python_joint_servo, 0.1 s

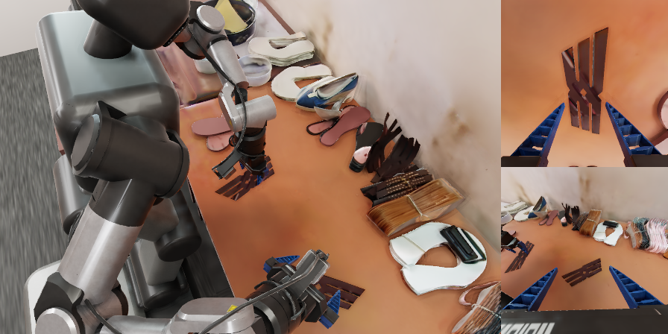R joints 35 -28 -54 -124 84 -72 38, 239 -419 235, 75 29 -59, 36 -93 0, 101. L joints -75 24 -89 -91 -114 -70 -14, 293 5 27, 0 0 -100, -26 97 0, 76. Camera 10 -591 958, 25 54 -80, 91 -42 0
right.servo_j([0.619, -0.480, -0.950, -2.169, 1.466, -1.248, 0.671])
right.gripper.move(0.101)
left.servo_j([-1.315, 0.422, -1.557, -1.596, -1.982, -1.216, -0.243])
left.gripper.move(0.076)

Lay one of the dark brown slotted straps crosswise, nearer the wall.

left.servo_j([-1.323, 0.416, -1.581, -1.588, -1.975, -1.193, -0.248])
left.gripper.move(0.077)
